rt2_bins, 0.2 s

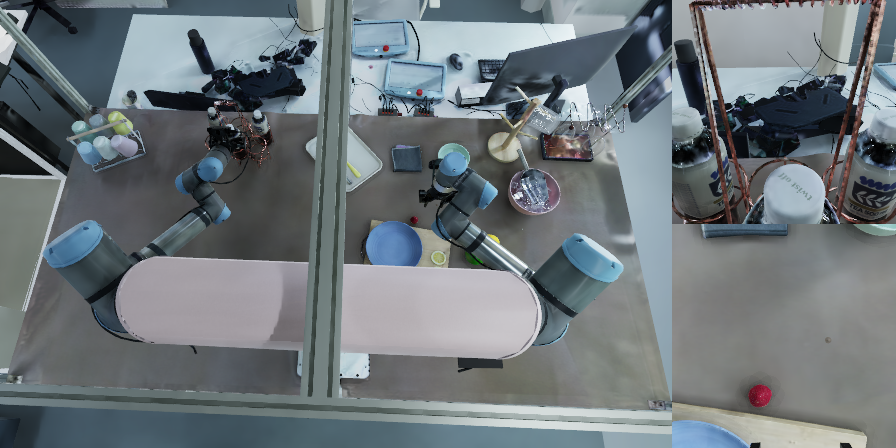R 485 -360 180, -1 0 -100, -1 -100 0, 58. L 762 429 184, 82 -2 -57, -3 -100 0, 62. Camera -142 -28 1608, 35 2 -94, 3 -100 -1

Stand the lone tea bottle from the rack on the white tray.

0 128 128 128 128 128 128 87 128 128 135 128 128 128 190
